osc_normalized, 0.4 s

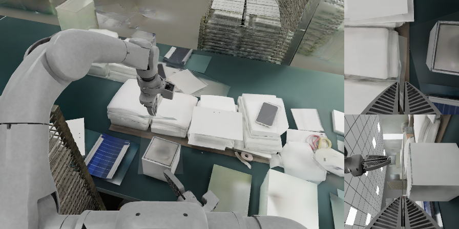R 346 -11 147, 84 55 0, 0 0 -100, 2. L 603 49 214, 17 -4 -98, -95 25 -18, 8. Camera -109 -4 982, 67 -3 -74, -1 -100 3

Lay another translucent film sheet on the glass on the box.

[0.002, -0.016, -0.104, 0.000, 0.000, 0.000, 1.00, 0.000, 0.001, -0.002, 0.000, 0.000, 0.000, 0.91]
